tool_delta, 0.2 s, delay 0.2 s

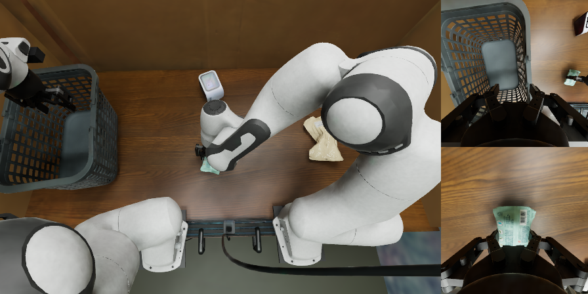R -35 870 251, -6 98 -21, 99 2 -15, 64. L -478 552 313, 0 100 -1, 100 0 4, 72. Camera 907, 0 94 33, 100 0 0

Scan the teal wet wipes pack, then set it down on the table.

R565491376497512495477 L500500500500500500499
